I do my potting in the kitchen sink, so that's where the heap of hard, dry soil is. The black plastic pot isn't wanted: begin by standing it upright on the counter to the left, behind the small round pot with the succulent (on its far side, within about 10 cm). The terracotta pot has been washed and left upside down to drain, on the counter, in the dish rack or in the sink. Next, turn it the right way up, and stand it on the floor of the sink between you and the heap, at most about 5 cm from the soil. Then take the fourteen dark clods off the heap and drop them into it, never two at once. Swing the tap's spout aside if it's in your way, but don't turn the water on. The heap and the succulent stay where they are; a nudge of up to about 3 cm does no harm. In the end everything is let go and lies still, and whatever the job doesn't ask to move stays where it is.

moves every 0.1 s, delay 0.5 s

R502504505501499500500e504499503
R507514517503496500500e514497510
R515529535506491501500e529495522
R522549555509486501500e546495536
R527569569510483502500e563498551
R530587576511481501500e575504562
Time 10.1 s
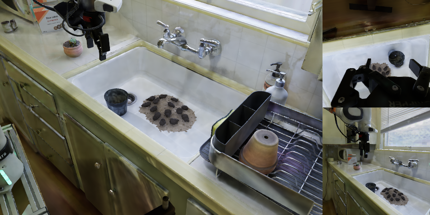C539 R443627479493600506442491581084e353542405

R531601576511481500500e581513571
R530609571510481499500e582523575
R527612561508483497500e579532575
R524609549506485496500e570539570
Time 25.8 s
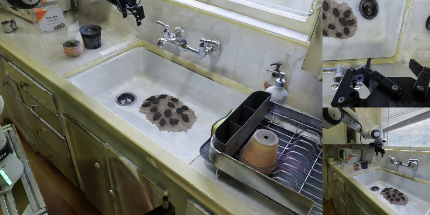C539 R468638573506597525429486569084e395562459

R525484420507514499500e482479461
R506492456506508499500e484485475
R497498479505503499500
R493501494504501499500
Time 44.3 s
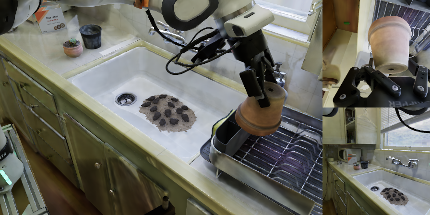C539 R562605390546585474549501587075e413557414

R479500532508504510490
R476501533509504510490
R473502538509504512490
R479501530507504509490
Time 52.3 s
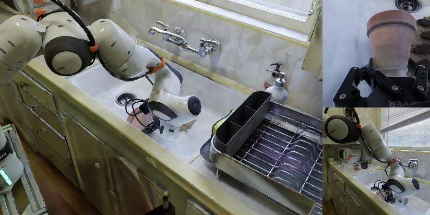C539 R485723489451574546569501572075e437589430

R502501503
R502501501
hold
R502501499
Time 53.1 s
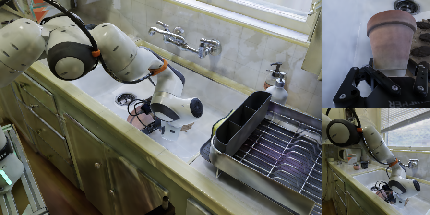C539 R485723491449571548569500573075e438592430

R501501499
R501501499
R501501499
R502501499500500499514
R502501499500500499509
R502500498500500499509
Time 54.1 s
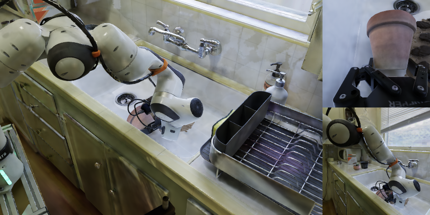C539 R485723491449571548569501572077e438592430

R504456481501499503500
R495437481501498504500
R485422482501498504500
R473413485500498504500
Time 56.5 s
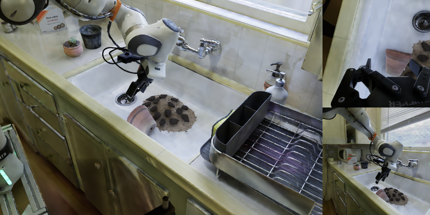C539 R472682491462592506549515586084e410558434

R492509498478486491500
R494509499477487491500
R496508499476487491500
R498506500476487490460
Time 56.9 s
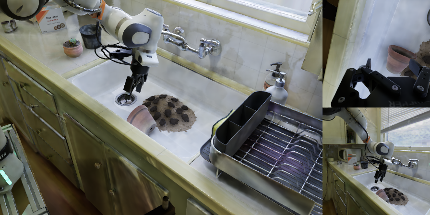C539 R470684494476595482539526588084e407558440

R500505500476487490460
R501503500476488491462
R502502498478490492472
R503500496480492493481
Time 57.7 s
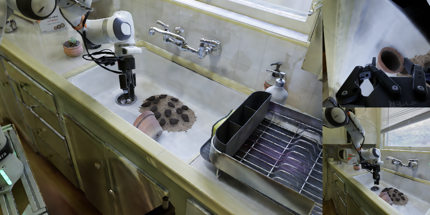C539 R466693502510584446522551583059e406566456

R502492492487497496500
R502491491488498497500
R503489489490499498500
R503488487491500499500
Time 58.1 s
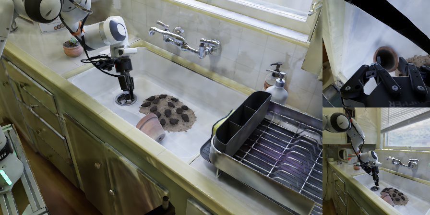C539 R466696505522575437519560578044e405572464

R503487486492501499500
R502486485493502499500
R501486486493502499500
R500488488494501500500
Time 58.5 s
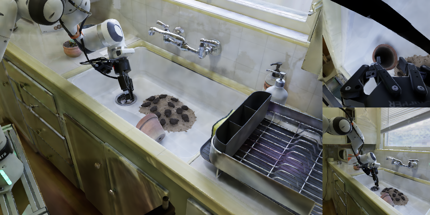C539 R466697507527570434518563575044e404575467

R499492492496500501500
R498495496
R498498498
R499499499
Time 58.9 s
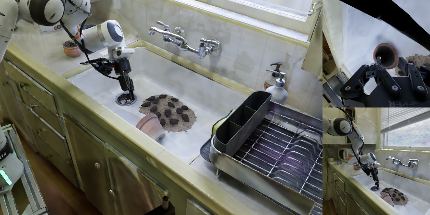C539 R467696506528568432519565573044e404576468

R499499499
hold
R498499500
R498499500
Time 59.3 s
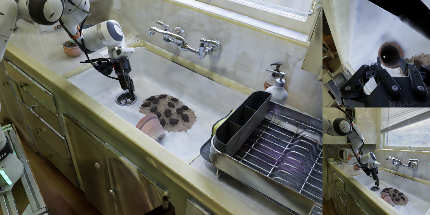C539 R467694504528565429520568570044e403576469

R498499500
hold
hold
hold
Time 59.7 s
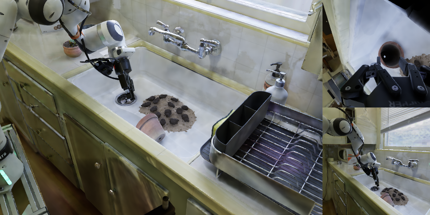C539 R468694504528564429519569570044e403576469

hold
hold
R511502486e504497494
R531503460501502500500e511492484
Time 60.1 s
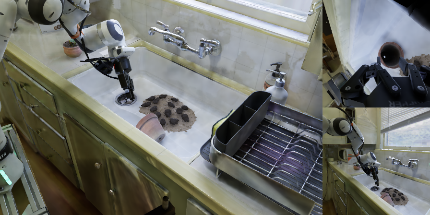C539 R467694504527565429519569570044e403576469

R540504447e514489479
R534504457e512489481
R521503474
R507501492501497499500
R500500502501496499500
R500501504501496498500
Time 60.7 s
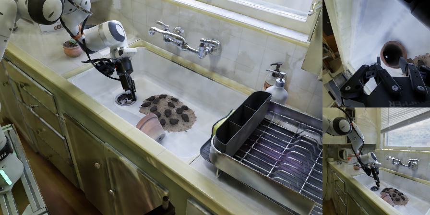C539 R471694499526564428520569569044e404575468

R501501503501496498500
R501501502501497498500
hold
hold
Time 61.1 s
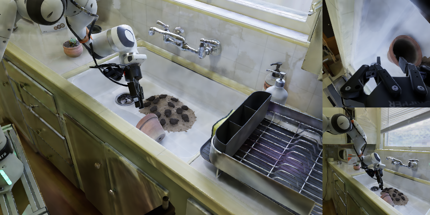C539 R477694490522565428521569569044e407574464

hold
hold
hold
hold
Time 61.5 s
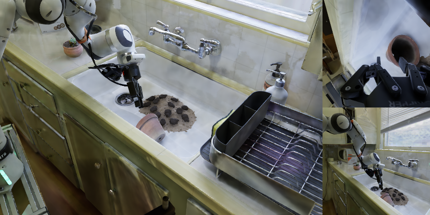C539 R477694490525566429519569570044e406573463

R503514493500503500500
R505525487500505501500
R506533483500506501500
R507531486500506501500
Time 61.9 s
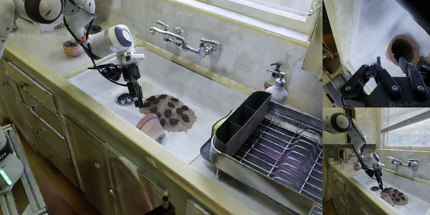C539 R477694491526566429520568570044e406573463

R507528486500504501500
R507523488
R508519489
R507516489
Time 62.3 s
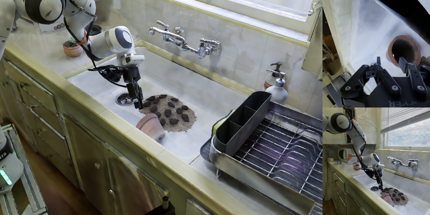C539 R477696489525566429522568570044e407573463

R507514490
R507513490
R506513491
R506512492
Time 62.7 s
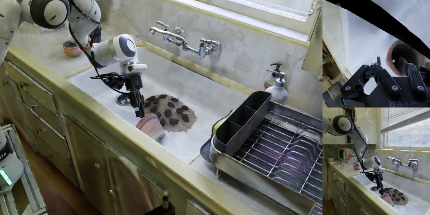C539 R479704484522566428524568570044e410576463

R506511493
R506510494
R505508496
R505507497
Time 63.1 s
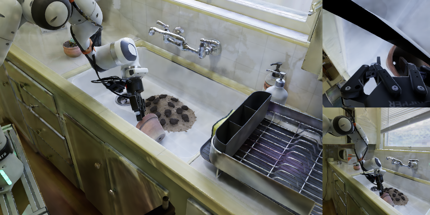C539 R479706482522566428524568570044e411577463

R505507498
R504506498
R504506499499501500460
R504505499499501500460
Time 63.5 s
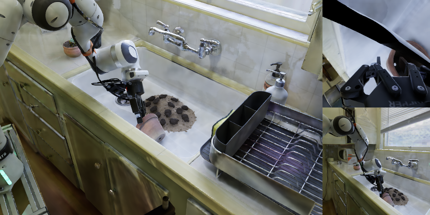C539 R480708480522566428524568570044e412577463

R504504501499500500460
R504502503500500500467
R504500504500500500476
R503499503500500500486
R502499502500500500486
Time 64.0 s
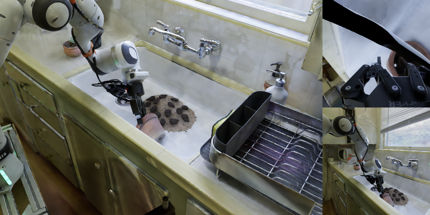C539 R480709479521566428524568569033e412578463

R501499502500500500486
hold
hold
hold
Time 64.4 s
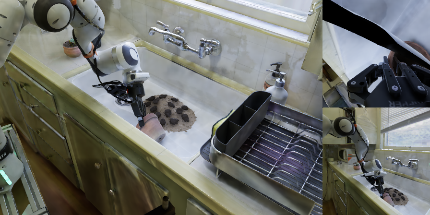C539 R481709479521566428524568569014e412579463

hold
hold
R499493500
R499486500
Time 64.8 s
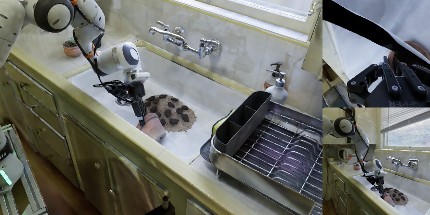C539 R481709479522566428524568569014e412579463

R498476500502500503490
R497466500504500505490
R494464499509500510490
R491466498514500515490
R488472497518500518490
R485478496520499519490
R483481496520499520490
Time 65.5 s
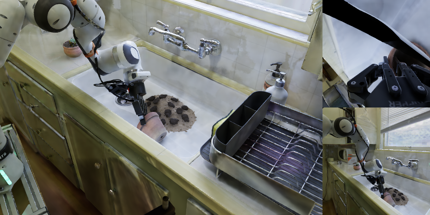C539 R482707481522567429523567570014e412577462

R481483497520499520490
R481485499521499520490
R482486500521499519490
R482489501521498519490
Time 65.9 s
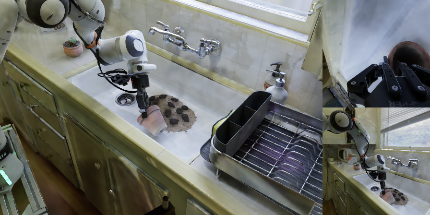C539 R483701483513577438515561578014e412572457

R483491501521498519490
R483494502521499519490
R484496503521499519490
R485497505521499518490
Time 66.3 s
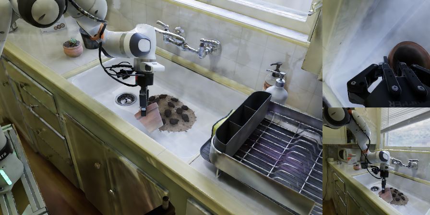C539 R481698483493590457503544590014e414567447

R486499506521499519490
R487502507521499519490
R488503508520499520490
R490508509518499519490
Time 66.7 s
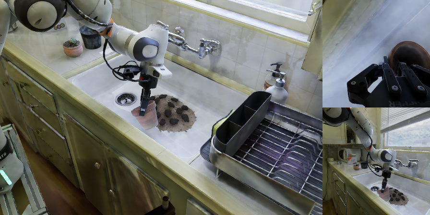C539 R479697484478594473495527596014e417566441

R491511509516499517490
R493514509511500513490
R494513509508500509490
R494509509505500506490
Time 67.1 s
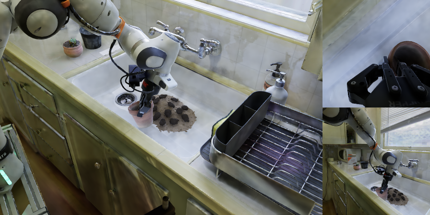C539 R477698484462592492491505599014e421568435

R494502508504500505490
R495499507503501504490
R496498506502501503490
R496498505502501503490
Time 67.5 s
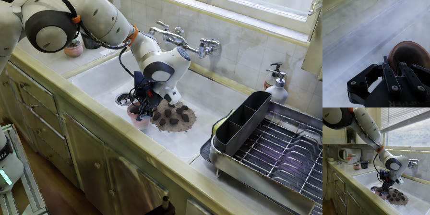C539 R476705484450586504490490599014e427574431

R495499505502501503490
R495499505502501502490
R495499505502501502490
R495500505502501502490
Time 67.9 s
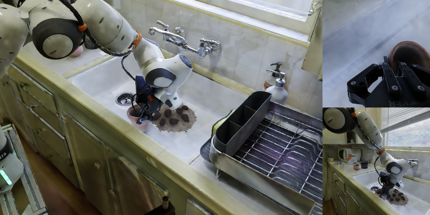C539 R475709485448585505490488599014e430578432

R495500505502501502490
R495500505502501502490
R495500505502502502490
R495500505502502502490
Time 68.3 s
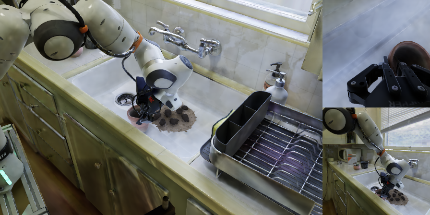C539 R475709485448585505490488599014e430578431

R495500505
R496499504
R497499503
R498498501
R499498500
R500497499
R501497498
R501497497
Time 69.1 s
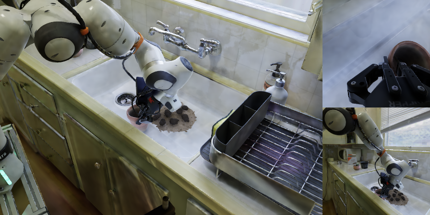C539 R475710486446584507491486599014e431579431

R501497497
R501497498
R501497498
R500497499
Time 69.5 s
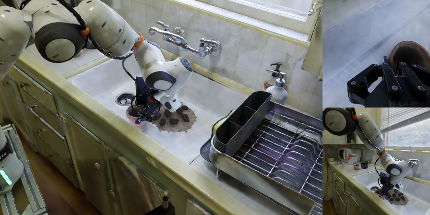C539 R474710487446584508492486599014e431579431

R500498499
R500498499
hold
R499499499499499500527
R498500499499499500527
R498500499499499500526
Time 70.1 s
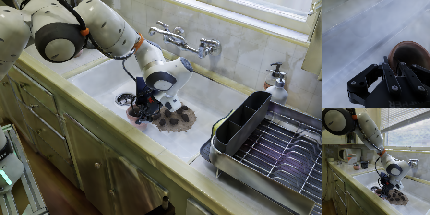C539 R474709487446584508492486599014e431579431

R498501498499499501518
R502494497499500501509
R507487496
R513472496
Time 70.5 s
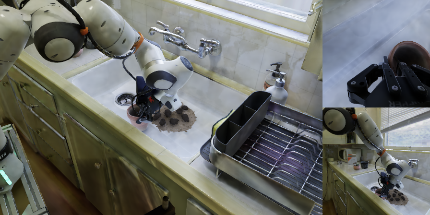C539 R475709487447584508492486599018e431579431

R518459496
R516466497
R512478498
R506492499
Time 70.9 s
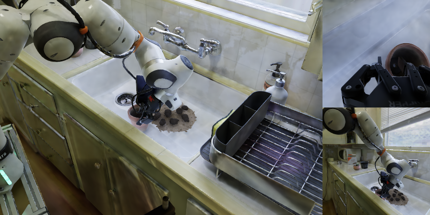C539 R475707487447584508491486599040e430577430

R503501500
R502503501
R503504501
R503504501
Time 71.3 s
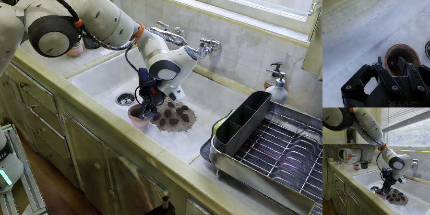C539 R479697486447585507490486599040e428575430

R504503502
R504503502
R503501502
R501500502
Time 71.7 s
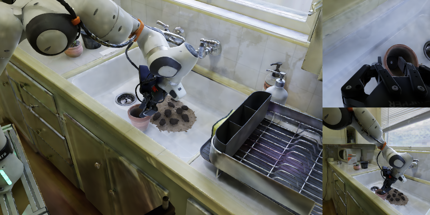C539 R479696485447585506490486599040e428574430

hold
hold
hold
hold
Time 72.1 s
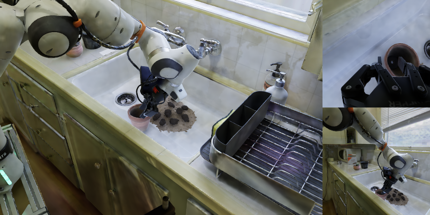C539 R480697485446584507492486599040e429575430

R500499503500498498500
R500500505500497496500
R502500513501493492500
R505501519501490487500
R507502524501486481500
R507502526501483478500
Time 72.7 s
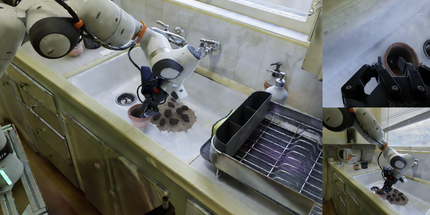C539 R480697486446584507492486599040e429576430

R504501526501481477500
R503500524501481477500
R504499523501481477500
R504499522502481476500
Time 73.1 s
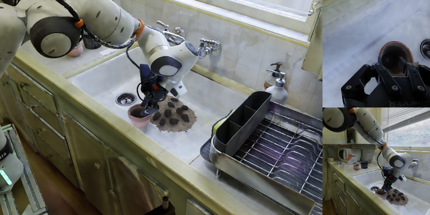C539 R481697491450586507488485598040e428575431

R504498522502480476500
R504498522502480477500
R504497522501480477500
R504497523501481477500
